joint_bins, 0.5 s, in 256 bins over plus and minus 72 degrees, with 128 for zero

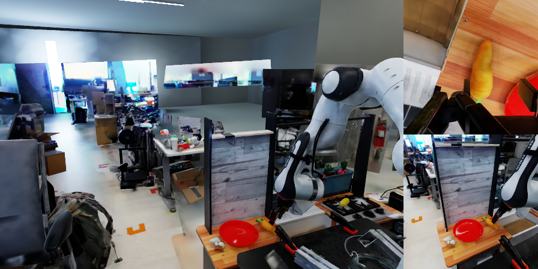R joints -16 54 12 -125 1 193 -36, 549 1 47, 27 13 -95, -43 91 1, 62. Camera -240 619 691, 92 -30 -24, -31 -95 0

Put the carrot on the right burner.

128 128 128 128 128 128 128 181
